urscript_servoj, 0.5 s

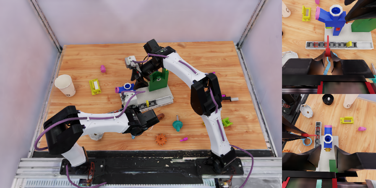R joints 33 131 119 -53 -55 -61, 367 75 147, -24 82 -52, 96 29 2, 47. L joints -65 92 52 -37 -59 -75, 239 93 91, 82 26 -51, 30 -96 0, 15. Camera -179 3 955, 51 4 -86, 1 -100 -4
servoj([0.5701, 2.2855, 2.0714, -0.9178, -0.9583, -1.0707]) # right
rq_move(116) # right
servoj([-1.1376, 1.6124, 0.9133, -0.6401, -1.0324, -1.3056]) # left
rq_move(211) # left

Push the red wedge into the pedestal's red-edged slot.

servoj([0.4492, 2.0581, 1.8909, -0.8255, -0.9223, -1.0470]) # right
rq_move(106) # right
servoj([-1.0681, 1.7680, 1.0334, -0.5183, -0.9622, -1.1907]) # left
rq_move(255) # left
